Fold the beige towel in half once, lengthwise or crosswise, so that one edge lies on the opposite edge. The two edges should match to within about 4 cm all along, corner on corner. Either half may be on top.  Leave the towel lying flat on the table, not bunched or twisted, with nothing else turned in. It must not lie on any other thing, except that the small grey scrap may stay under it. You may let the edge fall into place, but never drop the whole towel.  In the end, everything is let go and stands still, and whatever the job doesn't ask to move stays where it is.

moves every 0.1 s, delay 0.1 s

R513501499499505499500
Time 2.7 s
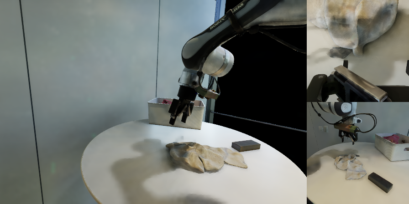C509 R527546392475597500436483425088e607449295

R526502499499509497500
R541503497498514496489
R550503495498516495489
R550501492499516495491
R550501490499516495493
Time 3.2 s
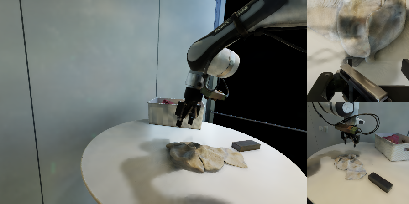C509 R539548394479598501425484435077e608450292

R551502489499517495493
R548503489498516496494
R549504490498516495493
R550505490498517495493
R548506491499516495493
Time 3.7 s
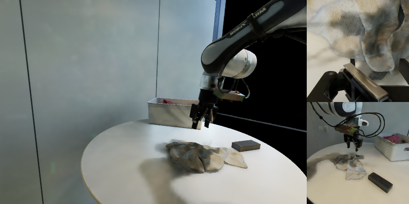C509 R554550393484599502414487450066e611451286

R549507491499516495493
R550509490499517495493
R548509490498516495494
R548510490498517495494
R548511491498517495493
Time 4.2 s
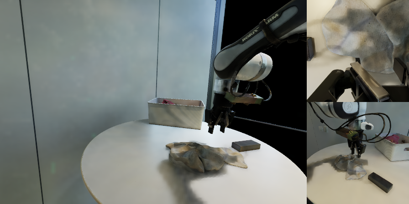C509 R572553392491600502405492468055e611452281

R547512491499516495495
R544512492499515496494
R538511492499514496494
R532509494500512497495
R527508495500510497500
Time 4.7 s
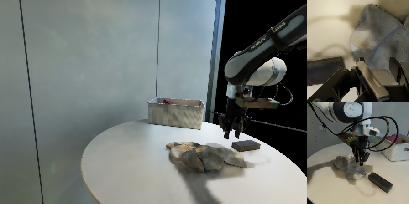C509 R588558390496600500401496487043e610452279

R520506496501507498500
R517505497501506498500
R515504498501505498500
R514504499501505498500
R513504500501505498500
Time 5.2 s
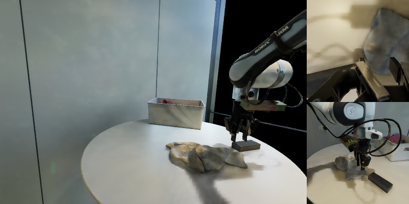C509 R594560389498600499400498495043e609452278

R513505500501505498500
R513505500501505498500
R512505500501504498500
R509504501501503498500
R506503501
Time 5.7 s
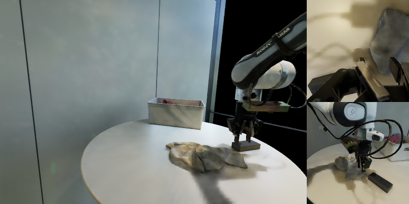C509 R598561389499600499400499500043e609452278

R505503501
R504502501
R504502501
R503502501
R502501500
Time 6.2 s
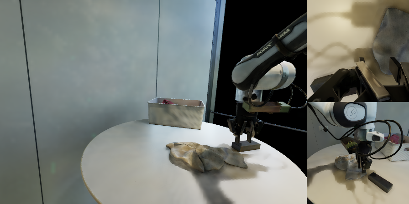C509 R598561389500600499400500501043e608452278

hold
hold
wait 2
R500510500
R499518500
R499523499
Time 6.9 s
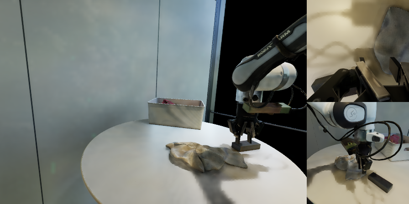C509 R599563389500600500400500501043e609452279

R500524499
R500521500
R500517501
R500514502
R501512502
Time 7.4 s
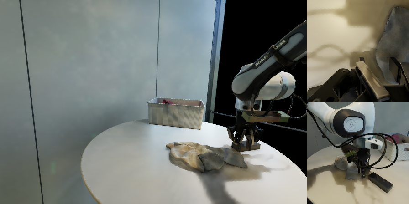C509 R599570389500600500400500501043e608451282

R501508501
R501508501
R501509501
R500509501
R500507501500501500460
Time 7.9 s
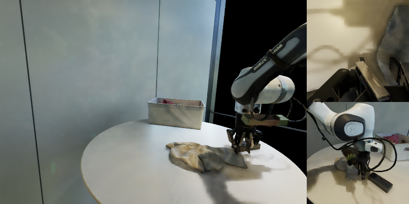C509 R599573389500600500400500501043e607450284

R500505501500501500460
R501503500500500500460
R501504499499500500470
R501504498498500500478
R499505497498500500488
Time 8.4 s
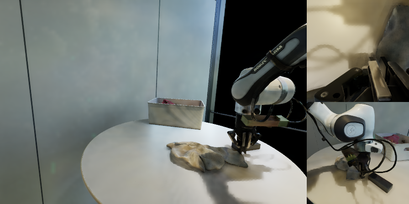C509 R599573390500600502400500502011e607450285

R499505498498500500492
R499504498498500500492
R499504498498500500492
R499504498
R499504498
R499504498
R499504498
R499504498
R499504498
R499504498
R499504498
R499504498
R499504498
R499504498
R499503498
R499503498
R499503498
R499504498
R499504498
R499503498
R497494498
R495484498
R491468498499502500492
R486453499
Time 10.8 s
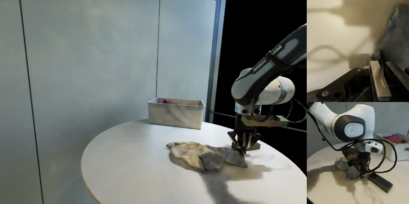C509 R599573389501600500400501502009e607450284

R477436501500504501492
R470425502501504502492
R462422502501505502492
R458424501502505502492
R453428500501506502492
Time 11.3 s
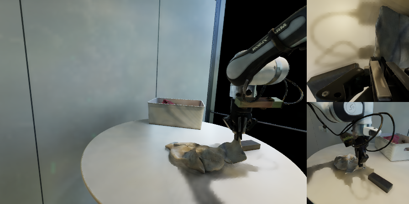C509 R591555389502600499400502506009e608452278

R451431500501506502492
R448435500500506502492
R445438500500505502492
R451449500499503501492
R458461500
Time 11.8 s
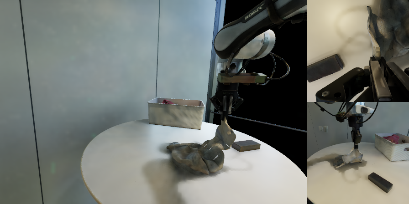C509 R574535390501600501401501512009e608452275

R467472501
R473478501
R478481500
R480482499
R482483498499500502492
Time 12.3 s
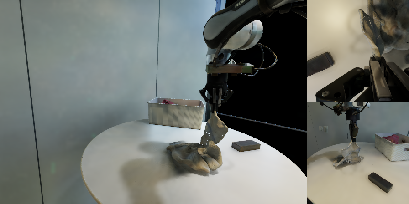C509 R565529390502600501401502513009e606451278

R482483498
R482483497
R482483497499499502492
R483484497
R486485497
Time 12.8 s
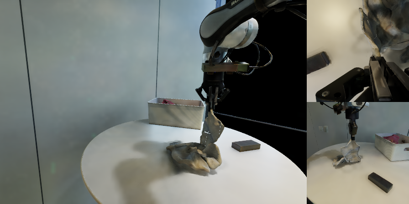C509 R561528390502600501401502512009e606451279

R489486497
R491486497
R491486497
R492487497
R495492498
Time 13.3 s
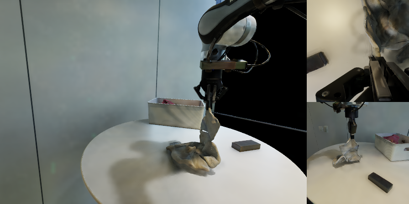C509 R559526390501600500401501512009e605451280

R498496499
hold
hold
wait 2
R493509500
R486517499
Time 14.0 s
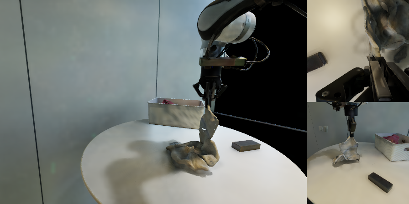C509 R558524390500600500401500512009e605451280

R478529499
R472538499
R476537500
R474538499502499501492
R472537499
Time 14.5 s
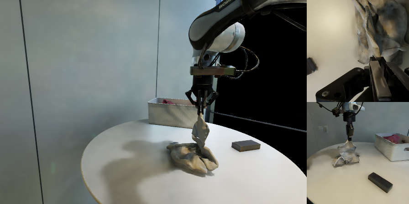C509 R550533389501600498401501512009e603450284

R473534499
R472528499
R473522499
R476516499
R479512500502499501492
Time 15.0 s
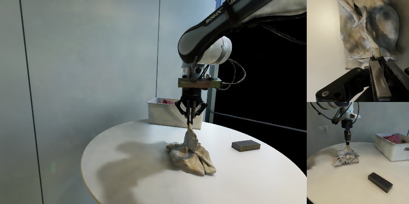C509 R539543388501600498401501511009e600449289

R484509501
R486507502
R488505502
R488504503
R488503503
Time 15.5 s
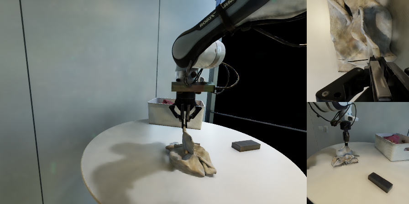C509 R534546387501600499401501511009e598449291

R487503503
R487503503
R490502503
R493502504
R496501504
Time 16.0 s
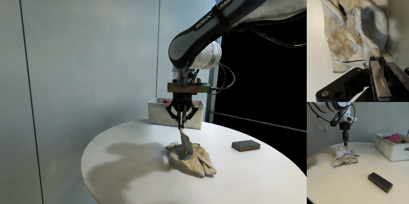C509 R531547386501600499401501511009e597449293

R497501504
R497501504
R497500504
R498501503
R499501501
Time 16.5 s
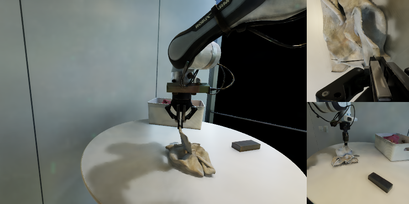C509 R530547387500600499401501511009e597449293

hold
hold
hold
hold
R501501499500500500527
R501501499500500500527
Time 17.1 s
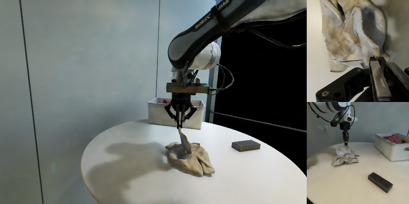C509 R530547388500600500401500511009e597449293

R501501499500500500526
R501501499500500500517
R501501499500500500508
hold
hold
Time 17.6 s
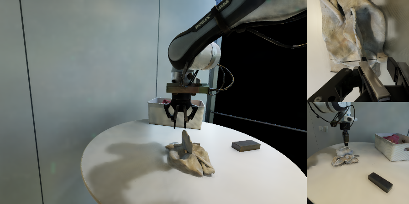C509 R530547387500600500401500511036e597449293

hold
hold
hold
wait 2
R500488500500500500513
R500477500500500500513
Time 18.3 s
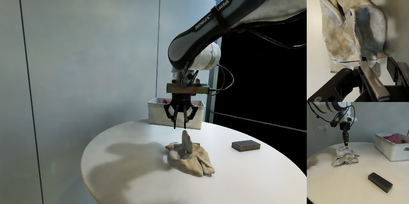C509 R530547387500600500401500511037e597449293

R501463500500500500524
R501453499499500499515
R501462499499500499513
R501475499499500499506
R502488499
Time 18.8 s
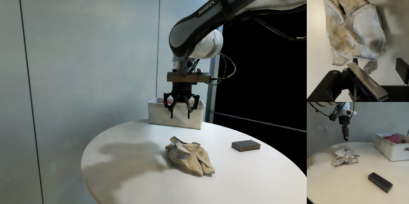C509 R530536388499600502401499511062e598449290

R502495499497500499500
R502496499497500499500
R502496500497500499500
R501496501
R500497502
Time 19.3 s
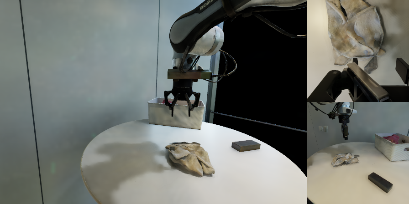C509 R530535387500600501401500511062e599449290

R499499503
R499501502
R499502501
hold
hold
